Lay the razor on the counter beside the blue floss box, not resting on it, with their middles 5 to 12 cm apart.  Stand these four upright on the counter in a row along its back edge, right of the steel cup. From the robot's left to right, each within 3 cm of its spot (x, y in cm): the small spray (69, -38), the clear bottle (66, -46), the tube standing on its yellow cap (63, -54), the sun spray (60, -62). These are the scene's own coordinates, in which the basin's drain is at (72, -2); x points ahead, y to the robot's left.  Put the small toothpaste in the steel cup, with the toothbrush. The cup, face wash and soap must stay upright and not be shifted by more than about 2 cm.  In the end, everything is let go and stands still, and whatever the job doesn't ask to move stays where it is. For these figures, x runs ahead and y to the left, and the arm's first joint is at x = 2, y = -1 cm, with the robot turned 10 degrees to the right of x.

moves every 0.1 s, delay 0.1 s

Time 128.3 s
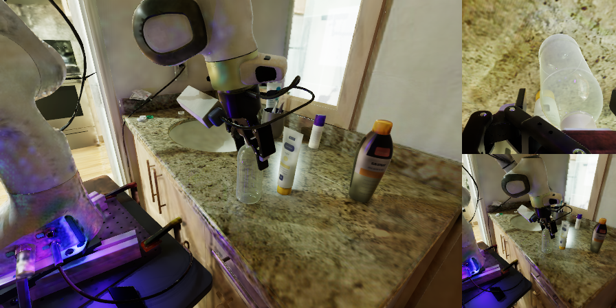C527 R513559355523597511455500589088e405429338

R497502499500500499460
R497502499500500500460
R497501499500500500460
R497501499500500500460
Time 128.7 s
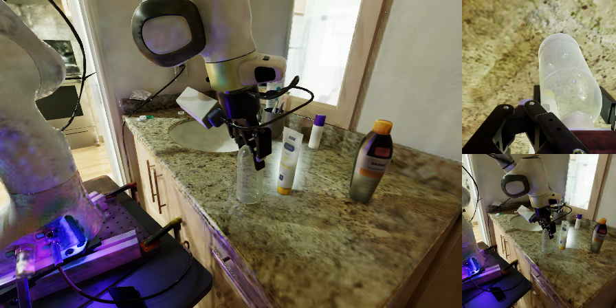C527 R513559355524597511455501589059e405429337

R497501499500500500460
R497501499500500500460
R497501499
R497501499
R497501499
R497501499
R497501499
R497501499
R497501499
R497501499
R497501499
R497501499
R497501499
R497501499
R497490500
R497478501
R499470521
R502461540500499501490
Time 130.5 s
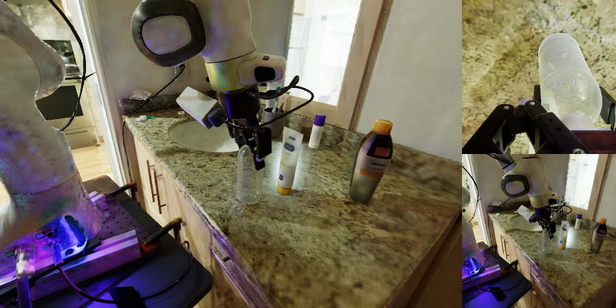C527 R513558356523597512454500589059e404429338

R507459567500498500490
R512461586
R522468593499498499490
R531475592
